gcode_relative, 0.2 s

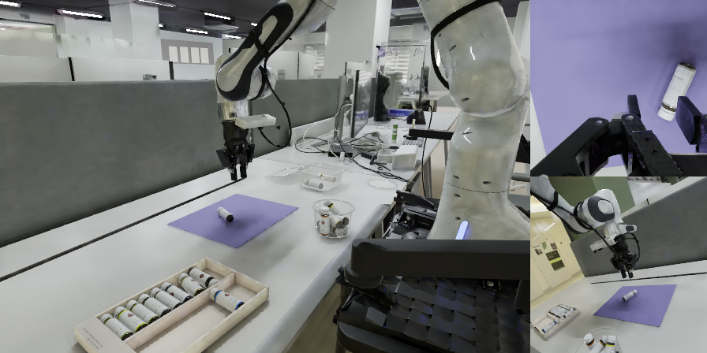R 601 -33 130, -11 3 -99, 16 99 1, 37. Camera 20 758 417, 50 -82 -28, -85 -52 0

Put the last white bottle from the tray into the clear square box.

G91 G1 X-18.6 Y70.7 Z-0.2 A-0.4 B-0.7 C0.1 S36.4
